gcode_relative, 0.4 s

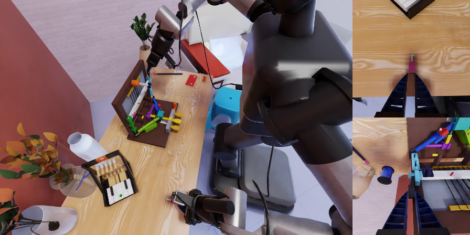R 529 -172 271, 47 0 -88, 2 100 1, 15. L 217 405 53, 57 -3 -82, -5 -100 0, 14. Camera 220 458 796, 13 -55 -83, -97 -22 -1

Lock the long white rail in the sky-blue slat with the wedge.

T1 G91 G1 X0.3 Y0.9 Z-3.4 A-0.3 B-0.6 C0.0 S0.0
T2 G91 G1 X0.0 Y0.0 Z0.0 A0.0 B0.0 C0.0 S13.4
